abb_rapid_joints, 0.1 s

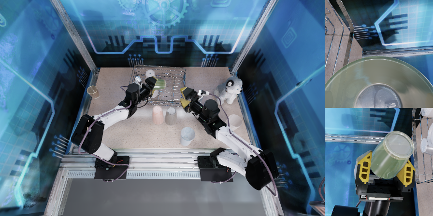R joints 28 58 31 25 -14 84, 300 -98 279, 74 67 -3, 3 -8 -100, 91. L joints -29 88 49 31 9 -81, 406 51 247, 78 -61 -14, 1 -20 98, 71. Camera -170 1 957, 50 1 -87, 1 -100 0
T_ROB_R: MoveAbsJ [28.1,58.2,30.9,25.1,-14.1,84.4], vmax, fine, tool0;
T_ROB_R: g_MoveTo 91.5;
T_ROB_L: MoveAbsJ [-28.6,88.3,49.4,31.5,9.2,-80.7], vmax, fine, tool0;
T_ROB_L: g_MoveTo 70.6;

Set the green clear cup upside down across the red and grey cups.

T_ROB_R: MoveAbsJ [30.6,63.8,29.5,34.5,-13.8,90.0], vmax, fine, tool0;
T_ROB_R: g_MoveTo 92.8;
T_ROB_L: MoveAbsJ [-33.7,84.4,43.1,41.1,11.1,-90.2], vmax, fine, tool0;
T_ROB_L: g_MoveTo 59.6;
